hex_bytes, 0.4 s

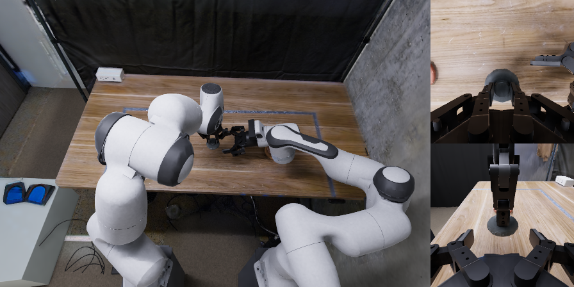R 62 1006 655, -94 33 3, 3 -1 100, 85. L 12 994 660, 3 100 0, 100 -3 -4, 25. Camera 1114, 2 84 54, 100 -2 0

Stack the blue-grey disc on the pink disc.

8397FE8997F67F37FE0057FE8608007FB8117FAFFD
